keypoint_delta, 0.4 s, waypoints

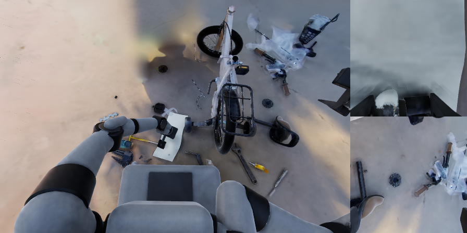R 498 401 289, -11 71 70, 44 -59 67, 89. L -47 907 320, 7 98 18, -91 -1 40, 46. Camera 933, -1 90 43, 100 1 0

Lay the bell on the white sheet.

R501499501502498501496504497 L501502499488500508516500496
